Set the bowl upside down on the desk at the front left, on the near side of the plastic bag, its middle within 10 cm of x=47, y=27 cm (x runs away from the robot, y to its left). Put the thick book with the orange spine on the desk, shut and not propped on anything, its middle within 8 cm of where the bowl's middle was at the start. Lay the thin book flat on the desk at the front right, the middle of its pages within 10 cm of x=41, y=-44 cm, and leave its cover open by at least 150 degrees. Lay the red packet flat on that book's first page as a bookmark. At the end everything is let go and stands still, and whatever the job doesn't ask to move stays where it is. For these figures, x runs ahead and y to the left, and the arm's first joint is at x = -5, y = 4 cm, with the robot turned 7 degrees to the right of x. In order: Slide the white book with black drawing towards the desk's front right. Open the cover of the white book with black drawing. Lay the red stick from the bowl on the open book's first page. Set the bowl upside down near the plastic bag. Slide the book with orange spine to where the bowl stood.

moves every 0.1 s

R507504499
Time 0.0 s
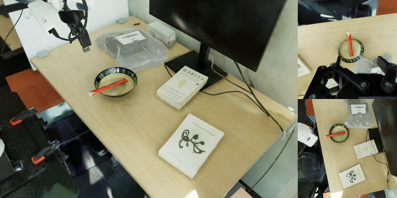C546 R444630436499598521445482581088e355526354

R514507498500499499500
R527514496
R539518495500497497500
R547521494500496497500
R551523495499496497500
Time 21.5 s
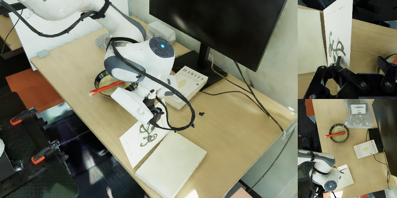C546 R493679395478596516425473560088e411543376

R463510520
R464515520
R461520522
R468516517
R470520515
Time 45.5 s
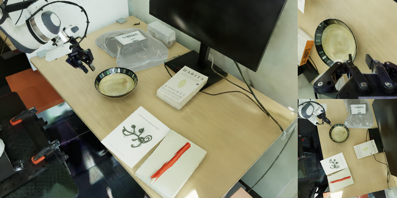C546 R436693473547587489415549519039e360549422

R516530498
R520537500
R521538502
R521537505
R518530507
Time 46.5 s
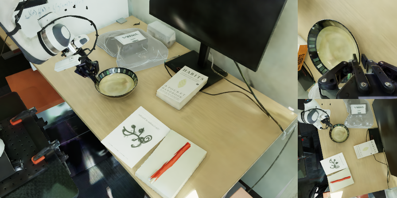C546 R442705471547588488414548519013e365558429

R506509507501499499482
R506509506501499499491
R506508505501498499493
R505507503501498499494
R505506502500498499494
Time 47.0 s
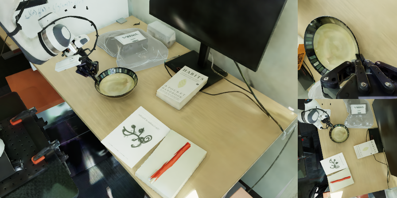C546 R443705472547588489415548520006e365558429

R505506501
R505506501
R505506501
R505506501
R503494503501499502494
R500481505503499505494
R495465508506500511494
R489450511509501516494
R483440512511502521494
R478436509511502524494
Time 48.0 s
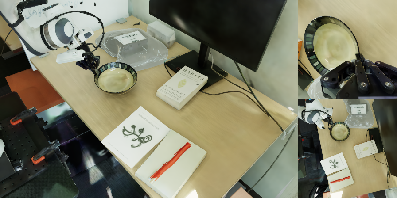C546 R441698478533594497409533526006e375551421

R473437505511501525494
R470440503511501525494
R468446502511500524494
R468451502511500524494
R468456502511499524494
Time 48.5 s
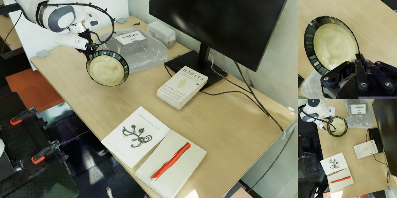C546 R434681483502599512406498534006e385539403

R469460503511499524494
R470462505511499523494
R472463508511499523494
R472464510512500523494
R473465512512500524494
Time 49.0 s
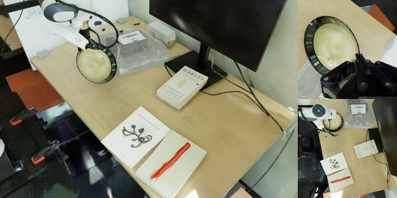C546 R425670487474592528413465535006e387536396

R473467512513500524494
R473469512513500524494
R474473513513500523494
R474477514513500523494
R474481515514500524494
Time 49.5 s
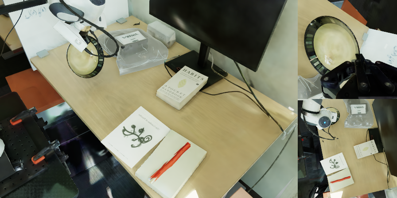C546 R417662491450575543430436531006e390536394

R474485516514500524494
R475488516514500525494
R476489516514500525494
R476491516514501525494
R477492517514501525494
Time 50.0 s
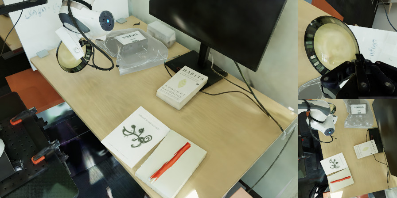C546 R410660497433550556454414522006e398541396

R476495517515501525494
R476497517515501525494
R477500516515501525494
R477501516515501526494
R481504514515501524494
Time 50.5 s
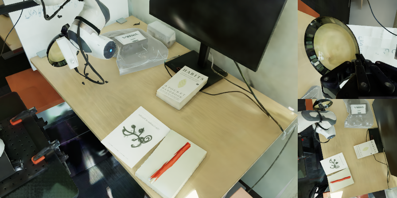C546 R402662502426520564482402509006e410552400

R485505511513501521494
R489505508512500518494
R492501506510500514494
R494498504508499511494
R495496503507499509494
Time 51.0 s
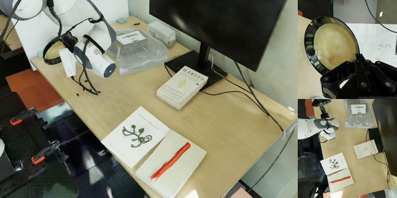C546 R400667504426500567499400499006e419564404

R495496501506499508494
R495496500506499508494
R494497499506498508494
R494495499506498507494
R494493499505498505494
